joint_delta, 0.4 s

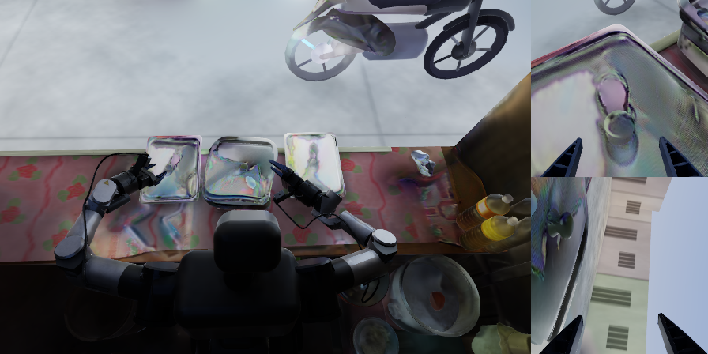R joints -33 -68 49 -100 140 20 13, 507 -121 216, 69 73 -4, -9 14 99, 59. L joints -33 80 -39 -77 -37 -31 -18, 532 367 152, 72 -46 -52, -55 -83 -2, 60. Camera -139 -49 1292, 48 -3 -88, -3 -100 2

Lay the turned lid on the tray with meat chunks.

R500500500500500500500501 L528592535438540489475501
